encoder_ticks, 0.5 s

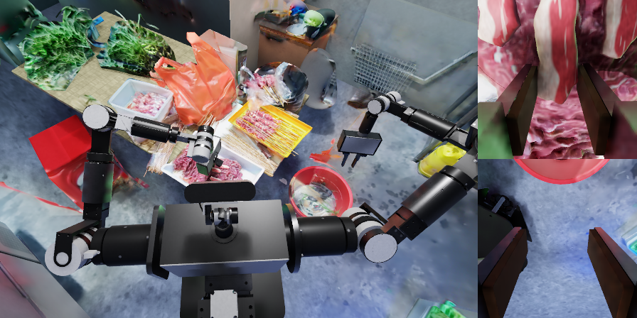R joints 46 46 -51 -94 131 86 40, 336 -531 92, -26 5 -97, -17 -98 0, 36. L joints -31 97 10 -98 -116 76 14, 358 66 67, 7 3 -100, -92 39 -5, 23. Camera -184 -32 1048, 51 -2 -86, -5 -100 0
2571,2572,1464,976,3541,3025,2498,36,1690,3154,2159,934,723,2914,2204,23

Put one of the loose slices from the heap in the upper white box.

2571,2572,1464,976,3541,3025,2498,36,1608,3148,2075,1031,629,3029,2265,19
